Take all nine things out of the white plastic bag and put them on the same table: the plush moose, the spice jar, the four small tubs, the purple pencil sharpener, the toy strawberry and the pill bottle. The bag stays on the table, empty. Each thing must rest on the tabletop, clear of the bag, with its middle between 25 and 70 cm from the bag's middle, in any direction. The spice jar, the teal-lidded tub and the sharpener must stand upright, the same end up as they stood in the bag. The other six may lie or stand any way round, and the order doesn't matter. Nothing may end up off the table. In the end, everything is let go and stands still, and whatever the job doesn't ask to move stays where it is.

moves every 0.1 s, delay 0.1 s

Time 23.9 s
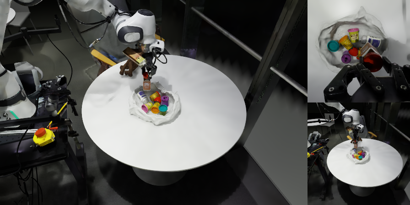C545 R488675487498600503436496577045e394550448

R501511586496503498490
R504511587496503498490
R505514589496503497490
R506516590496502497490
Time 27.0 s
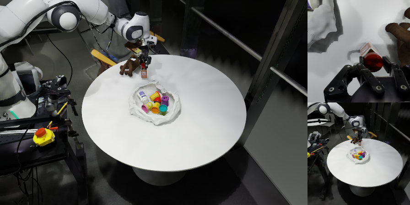C545 R483703544500600500437500578045e399586475

R499499499500500500538
R499499499500500500538
R498499499500500500530
R498499499500500501521
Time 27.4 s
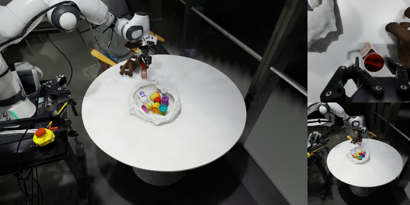C545 R483703544500600500437500578070e399586475

R498500499500500501511
R498500498
R498500498
R498500499
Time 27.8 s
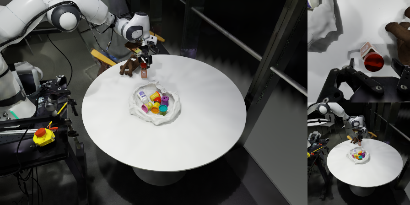C545 R483703543500600500437500578082e399586475

R498500498
R498500498
R498500499
R498499499
R499499499
R499499499
R499499499
R498499499
R498499500
R498490500
R498482500
R501469488500502500500
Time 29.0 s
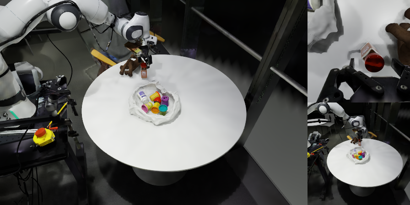C545 R483701543500600500437500578082e399584474

R503460475500503500500
R511472450500512500500
R518487429500521501500
R522502417500531501500
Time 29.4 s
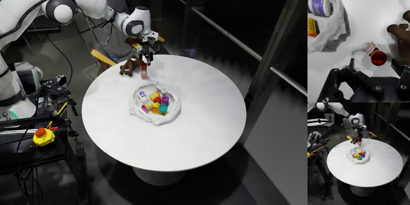C545 R487692533500600499444501583082e399576470

R526512415501538500500
R526516419501543498500
R526515424501546497500
R526514427501547497500
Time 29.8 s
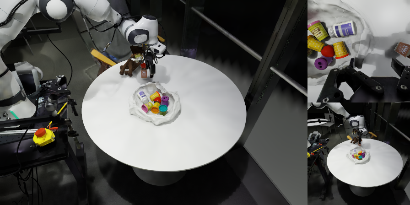C545 R495696504498600498483501599082e402571462

R527512429501547497500
R529511428501547497500
R532512427501546497500
R533513430501540497500
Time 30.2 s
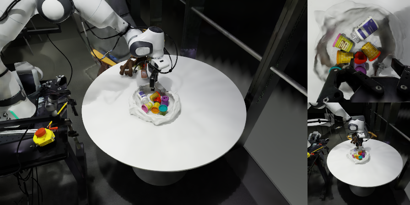C545 R502699479497600499531502595082e405571456

R534515433500535496500
R531521446500526497500
R529526458500518497500
R525529479500510496500
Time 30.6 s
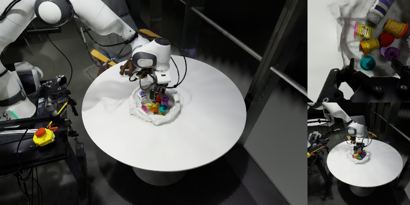C545 R507701457497600500558502581082e408573450

R522530493500505496500
R520524504500503496500
R518517509500501496500
R518511509500501496500
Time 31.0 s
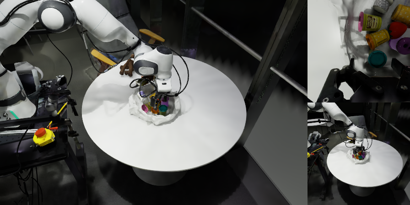C545 R508706453497600500562502579082e410576448

R517508509500501496500
R516507509500501496500
R515508508500500496500
R513508507500500497500
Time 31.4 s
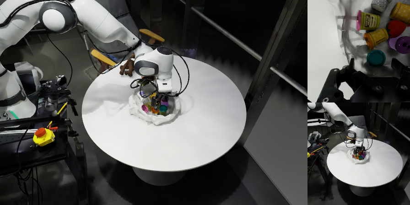C545 R510707454498600500562501578082e411578448

R510506506
R507504504
R504500502
R501498500
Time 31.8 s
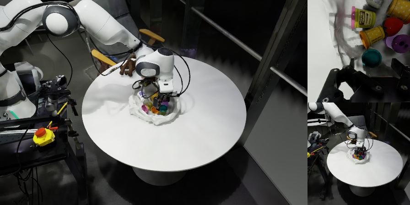C545 R513709455500600500562500578082e412581449

R499497499
R498498498
R498498498
R498498498
R498498498
R498498498
R497498498
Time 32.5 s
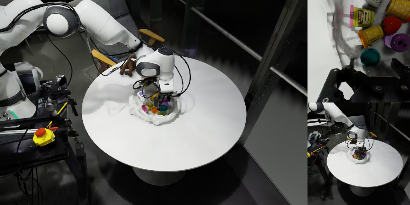C545 R513709455500600500562500578082e412581449

R497498499
R497498500
R497499500
R497499500
R497499500
R497498500
R498498500
R498498500
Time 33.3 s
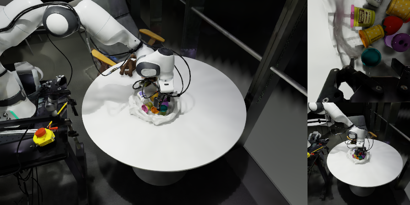C545 R513709455500600500563500578082e412581449

hold
hold
hold
hold
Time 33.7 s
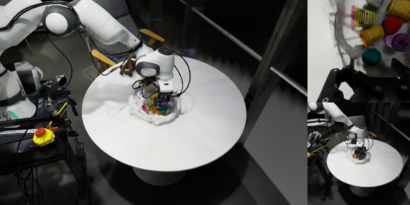C545 R513708455500600500563500578082e411581449

hold
R502505502
R504510502
R504515502
R505520501
R504522501
R503522500
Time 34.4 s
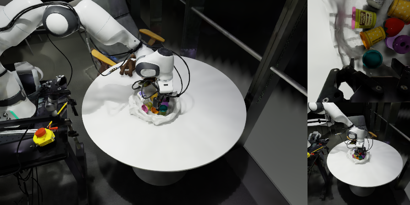C545 R511711455499600500563501578082e412581449

R506518501
R509513501
R511510501
R512508501
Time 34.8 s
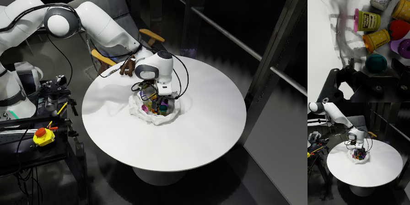C545 R510713455497600499563502578082e412583449

R512508501
R512508501
R510508501
R508507500
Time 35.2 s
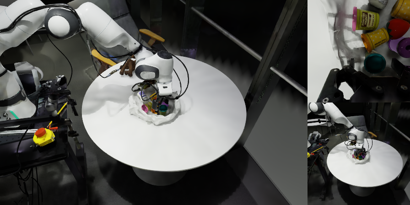C545 R511714455499600500562501578082e412584449

R505505500
R503502500
hold
R500498501
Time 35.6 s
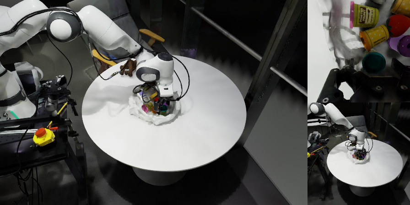C545 R513716455500600500563500578082e413586449

R499498501
R498498500
R497499500
R497499499
R497499499
R497499499
R497499499
R497499499
R497499499
R497499499
R498498500
R498498500
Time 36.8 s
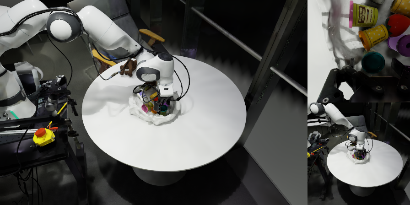C545 R513716455500600500562500578082e413586448

R499498500
R499498500
R499498500500500500460
R499498500500500500460
R499498500500500500460
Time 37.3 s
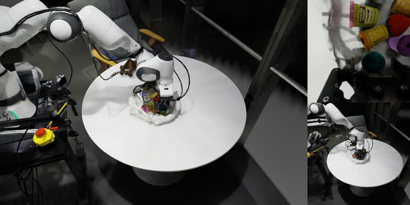C545 R513715455500600500562500578069e413586448

R499499500500500500460
R499500500500500500460
R499500501500500500460
R500500501500500500460
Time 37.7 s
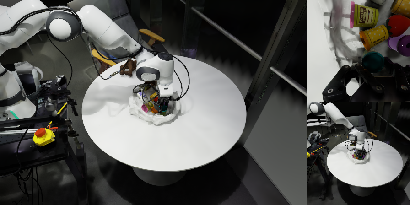C545 R512715455500600500562500578051e413585448

R500500501500500500460
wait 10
R500492500
R499483500
R498462500
R495443499500499500490
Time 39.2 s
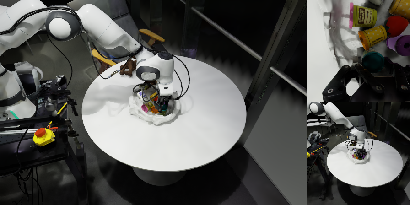C545 R513712456501600501562499578051e412582449

R480434512499493501490
R464432524498488502490
R445451541498481502490
R433472552497477501490
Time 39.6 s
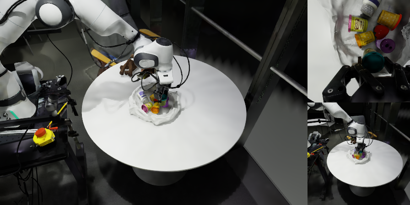C545 R508694464501600503555497584051e406570451

R427490557496473501490
R429500557497470499490
R433503556497468498490
R438502555498467497490
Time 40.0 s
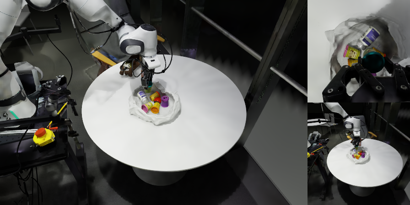C545 R486693486497600502529499596051e396558457

R441500554498467497490
R444499556499467497490
R446500557499469497490
R447502558499470496490
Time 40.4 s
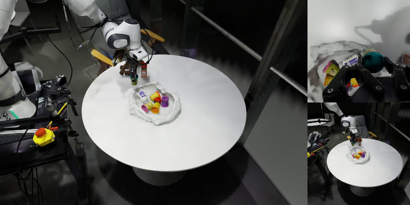C545 R465695506497600501495499600051e389553463

R453515553499473496490
R459527549500476496490
R476540533500482496490
R492550520500486496490
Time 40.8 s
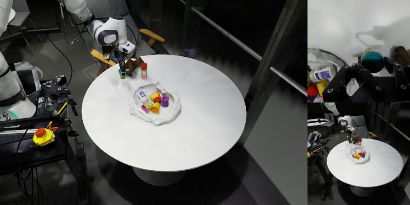C545 R446700522497600500470499596051e385554468

R507549507499491497490
R515544502499495497490
R520533504500498497490
R521525506501499496490
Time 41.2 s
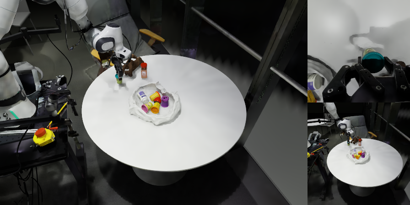C545 R443712523497600499464500593051e386560473

R521516506501499496490
R520511505501499497490
R519507505501499497490
R518506505501499497490
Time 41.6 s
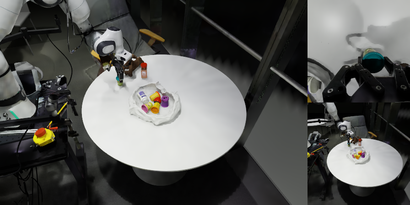C545 R444714523498600499464500593051e387562474

R517506504
R517506504
R515506503
R510505502
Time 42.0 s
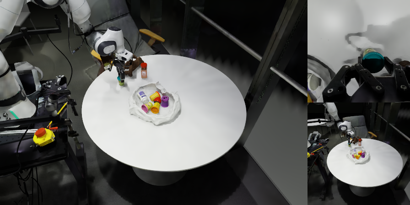C545 R447715524499600500463500593051e388563474

R505504502
R500502503
R498500502
R497500501
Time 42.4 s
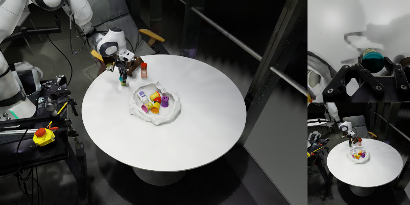C545 R449716524500600500463500593051e389565474

R498500499
R498500499
R498500499
R498500499
R498500499
R498500499
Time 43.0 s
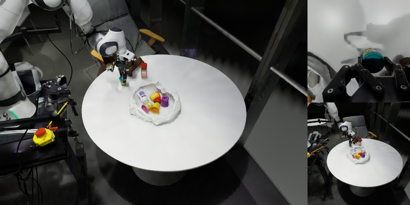C545 R449716524500600501463500593051e389565474

R498500499
R498500499
R498500499
R498500499
R498500499
R498500499
R498500499
R498500499499500500520
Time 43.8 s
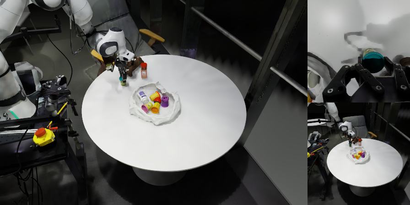C545 R449716524500600500463500593051e389565474

R498500499499500500520
R499500499499500500520
R501499500500500500513
R504498500
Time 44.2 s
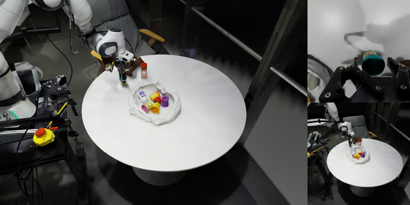C545 R447717524500600500463500593071e389565474

R505497500
R505497500
R505497500
R504497501
R503498501
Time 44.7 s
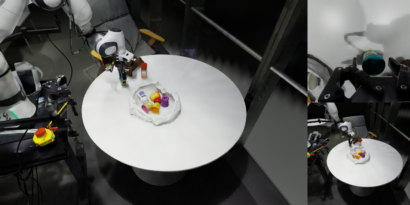C545 R448716524500600500464500593071e389565474

R501499501
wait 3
R499490499
R499481499
R508466490
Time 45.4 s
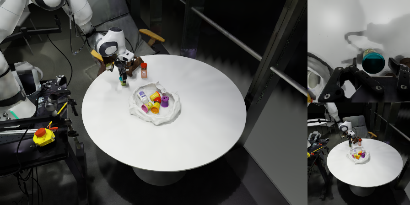C545 R449715525501600501464500593071e389564473

R516454480
R534461461499501502500
R549472448
R560486440499501502500
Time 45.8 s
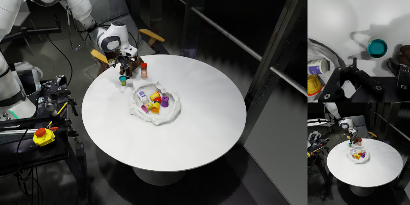C545 R459704518502600501466500594071e390560468

R566496440499502502500
R569501445499502503500
R570505451500502503500
R572508454500502502500
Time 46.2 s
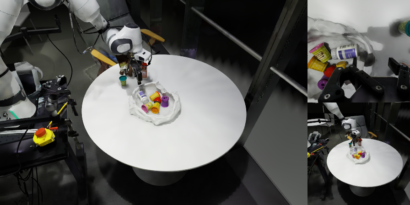C545 R480700498502600500470501595071e397561459

R573510456500502502500
R572511458501502502500
R570511461501502503500
R561515469502501503500
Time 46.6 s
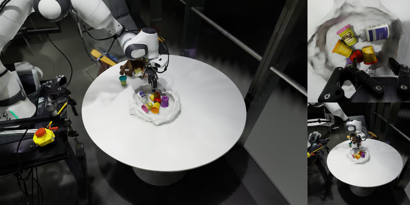C545 R502700481502600498474502596071e405569453

R553520476502500502500
R536526490
R521530500502498502500
R510525508502498502500
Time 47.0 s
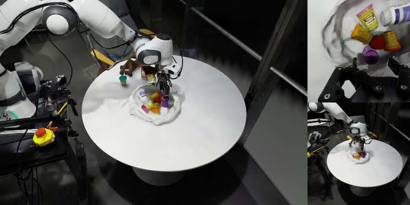C545 R515703472502600498475502597071e411580449

R504518510502498502500
R501510509502498502500
R500506509502499503500
R498504508502499503500
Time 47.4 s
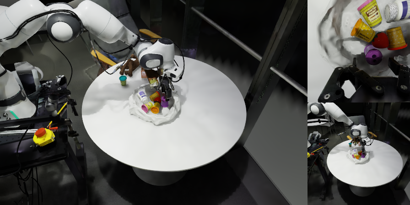C545 R516706473503600498475502597071e412585449

R498505508502499503500
R498506506
R499506504
R499504502
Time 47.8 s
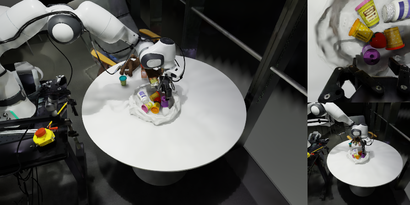C545 R516707474500600500474500597071e413586449

hold
hold
R500498500
R500498500
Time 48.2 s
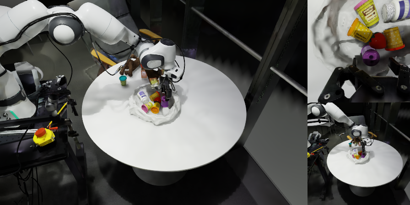C545 R516708475500600500474500597071e413587449

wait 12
R501504500
R503509500
R504514500
R505519501
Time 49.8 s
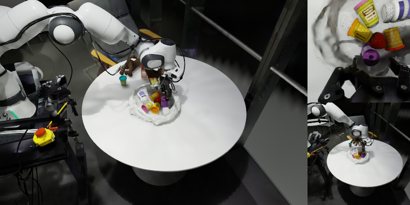C545 R516709474499600500474500597071e413588449

R503520500
R502519500
R503514500
R506508501
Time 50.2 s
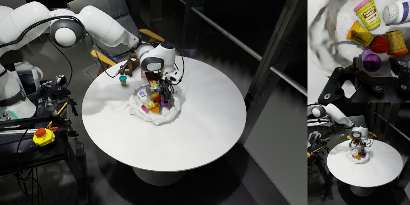C545 R514713474498600499474500596071e413590449

R508505502501500497500
R509503502501500497500
R509503502501500497500
R509504502501500497500
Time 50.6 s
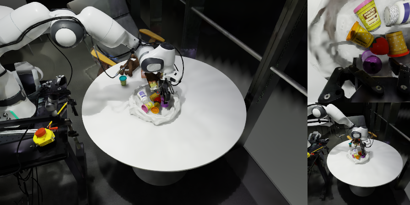C545 R514713474498600499474500596071e414591449

R507504501501500497500
R505504501
R503503500
R502501500
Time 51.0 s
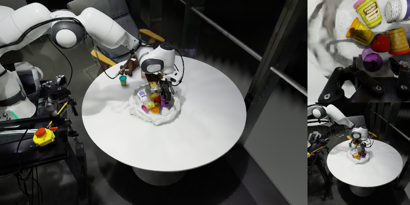C545 R516714474500600500474500596071e414591449

hold
hold
hold
hold
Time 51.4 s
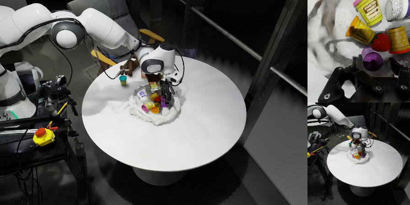C545 R516714475501600500474500596071e414592449

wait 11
R499500500500500500460
R499500500500500500460
R499500500500500500460
R499500499500500500460
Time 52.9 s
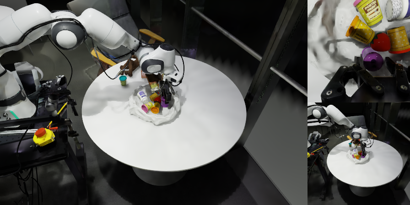C545 R516714475501600500474500596048e414592449

R499500499500500500460
R499500499500500500460
R499500499500500500460
R499500499500500500460
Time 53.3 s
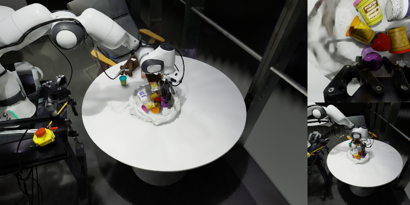C545 R516714475501600500474500596046e414592449

hold
hold
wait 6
R498491500
R498482500
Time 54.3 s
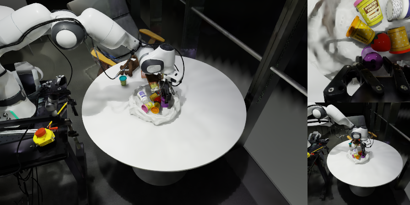C545 R516714474501600500474500596046e414590449

R497459501
R496438501
R474430509500498500490
R449430516499496501490
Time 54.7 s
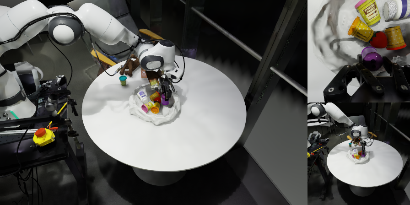C545 R516704474503600501474499596046e411582449

R422451525498494502490
R406472530498493501490
R399489530498492501490
R398498528498492500490
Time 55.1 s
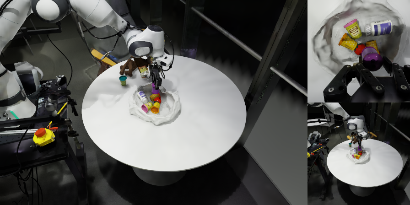C545 R494694484500600502466498594046e402563452

R402500525498492499490
R406498525498493498490
R410496525498493497490
R412495527498493497490
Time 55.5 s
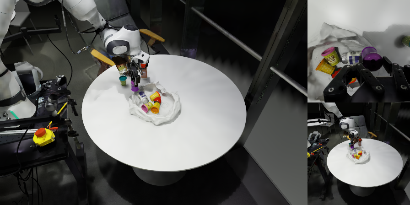C545 R464698493498600502457498590046e391551455

R418501527498494497490
R423507528499495497490
R446521522499497497490
R467532516499498497490
